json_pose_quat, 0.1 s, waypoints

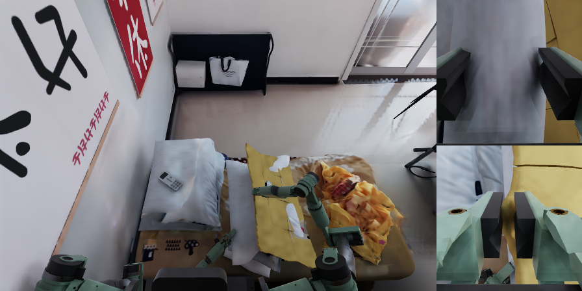R 499 -263 523, 43 39 -81, -4 -89 -45, 8. L 376 -153 280, 70 -71 3, 0 5 100, 46. Camera -109 -61 1609, 65 0 -76, 0 -100 0
{"right": {"position": [0.499, -0.263, 0.523], "rotation": [0.222, -0.949, 0.069, -0.211], "gripper": 0.008}, "left": {"position": [0.376, -0.153, 0.280], "rotation": [0.670, 0.638, 0.276, 0.259], "gripper": 0.046}}

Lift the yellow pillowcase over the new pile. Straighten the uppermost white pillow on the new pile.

{"right": {"position": [0.499, -0.264, 0.523], "rotation": [0.221, -0.949, 0.068, -0.213], "gripper": 0.000}, "left": {"position": [0.376, -0.152, 0.280], "rotation": [0.670, 0.639, 0.276, 0.259], "gripper": 0.048}}
